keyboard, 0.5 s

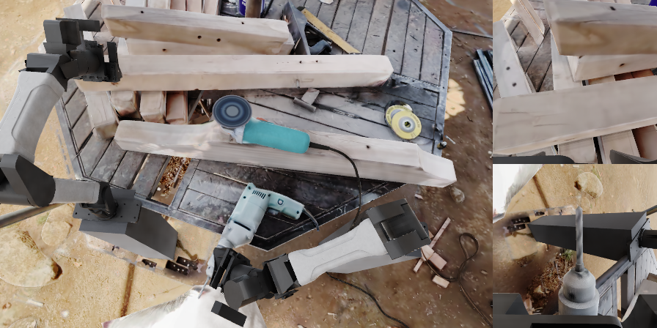R -55 849 106, -69 68 22, -61 -72 33, 39. L -394 687 584, 4 67 74, 100 1 -6, 74. Camera 901, 1 91 41, 100 -1 0

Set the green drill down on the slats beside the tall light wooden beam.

R> d1 f5 i4 l2 x39
